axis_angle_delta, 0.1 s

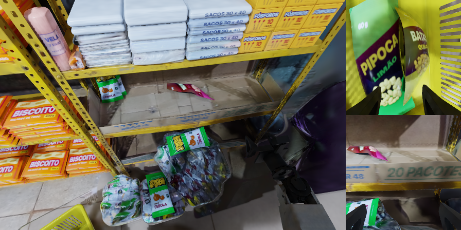R 496 -274 641, 97 17 -17, 18 -98 0, 84. L 84 576 112, 40 -24 -88, 48 -77 43, 48. Base. Camera 164 59 1227, 60 0 -80, 0 -100 0

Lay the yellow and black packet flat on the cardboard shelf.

right position: 0.0 0.0 0.0; rotation: 0.21 -0.42 0.88 0.1; gripper: 8.4
left position: 0.1 -0.1 -0.6; rotation: 0.07 0.98 0.18 0.1; gripper: 4.9
base: 0.0 0.0 0.0
